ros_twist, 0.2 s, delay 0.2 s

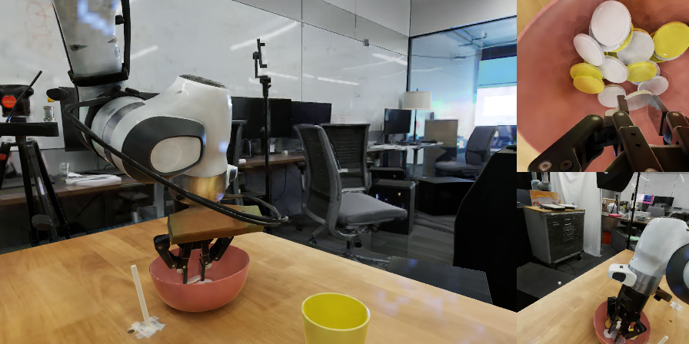R 532 152 31, 7 30 -95, -96 28 1, 28. Camera 270 -352 296, 63 76 -14, 77 -64 -2

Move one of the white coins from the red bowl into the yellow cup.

twist: {linear: {x: 0.017, y: -0.005, z: 0.071}, angular: {x: -0.31, y: 0.06, z: 0.00}}
gripper: {position: 0.000}
